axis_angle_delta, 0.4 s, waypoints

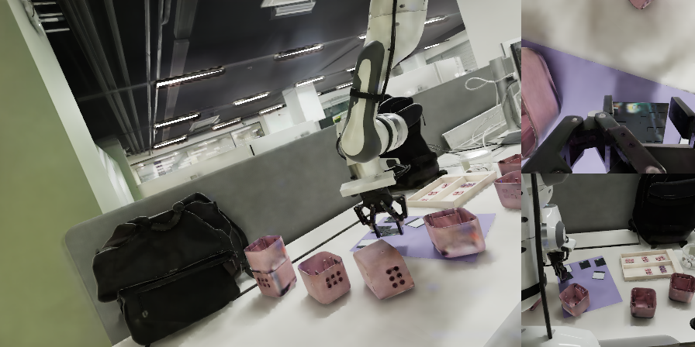R 502 122 61, -10 7 -99, 81 59 -4, 53. Camera -83 600 399, 95 -30 -7, -31 -88 -36

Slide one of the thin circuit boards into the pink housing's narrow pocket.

position: -3.4 -4.2 6.9; rotation: 0.72 0.67 0.16 30.8; gripper: 1.3
